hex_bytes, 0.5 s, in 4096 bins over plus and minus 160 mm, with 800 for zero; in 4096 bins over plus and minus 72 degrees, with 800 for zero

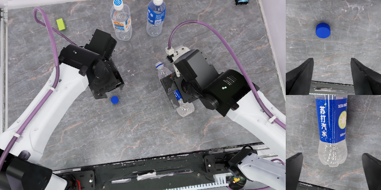R 134 604 120, -17 93 32, 88 0 47, 84. L -111 627 129, 2 100 7, 89 -5 46, 52. Camera 726, 0 98 18, 100 0 0

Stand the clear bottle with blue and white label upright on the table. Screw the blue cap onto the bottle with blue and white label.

8008008008008008000007F17FC80380A7FB809644
